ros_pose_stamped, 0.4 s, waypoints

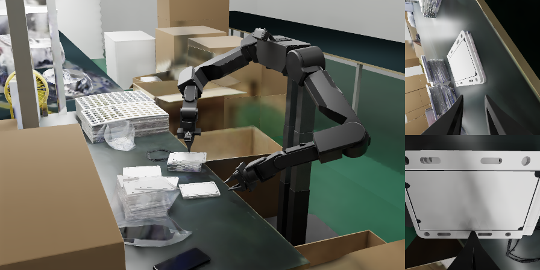R 384 -85 63, 1 1 -100, 93 -38 1, 0. L 352 278 52, 59 -58 -56, -40 39 -83, 27. Camera 1004 1740 836, -33 -88 -34, -94 35 0
right_pose: {position: {x: 0.3841, y: -0.0853, z: 0.0635}, orientation: {x: -0.830, y: -0.558, z: -0.006, w: 0.001}}
right_gripper: {position: 0.0000}
left_pose: {position: {x: 0.3517, y: 0.2782, z: 0.0516}, orientation: {x: -0.345, y: 0.814, z: -0.431, w: 0.182}}
left_gripper: {position: 0.0275}

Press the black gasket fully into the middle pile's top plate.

right_pose: {position: {x: 0.3914, y: -0.0631, z: 0.0763}, orientation: {x: -0.829, y: -0.559, z: -0.001, w: -0.003}}
left_pose: {position: {x: 0.3516, y: 0.2782, z: 0.0514}, orientation: {x: -0.345, y: 0.814, z: -0.431, w: 0.181}}
left_gripper: {position: 0.0287}
